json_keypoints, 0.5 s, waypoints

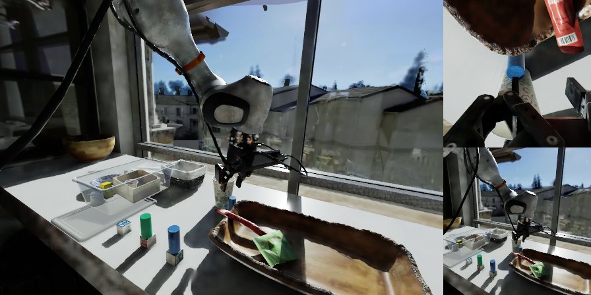R 622 -142 123, 18 28 -94, -88 48 -2, 57. Camera 89 -414 389, 84 49 -22, 51 -86 2
{"arm": {"points": [600.9, -175.7, 236.5, 655.6, -160.1, 124.2, 588.4, -123.3, 122.7]}}

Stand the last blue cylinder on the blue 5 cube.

{"arm": {"points": [631.2, -179.7, 203.7, 684.8, -159.2, 91.6, 617.5, -123.2, 92.0]}}
